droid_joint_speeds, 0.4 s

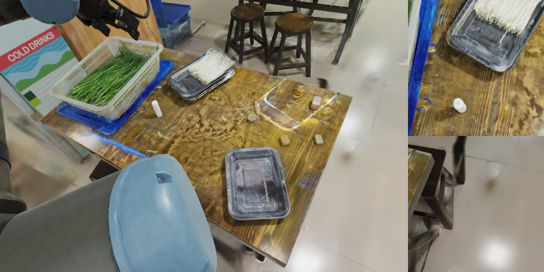R joints -71 -53 -113 -78 85 15, 365 -418 417, 46 4 -89, 4 -100 -3, 88. L joints -49 -56 -109 -83 75 42, 382 434 430, 45 2 -89, -6 -100 -5, 87. Camera -114 4 743, 55 29 -78, 30 -94 -14

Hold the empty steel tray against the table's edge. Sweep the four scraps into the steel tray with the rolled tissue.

[0.18, -0.08, -0.37, 0.31, 0.53, 0.14, 0.24, -0.60, -0.48, -0.01, 0.19, 0.71, 0.25, 0.17]
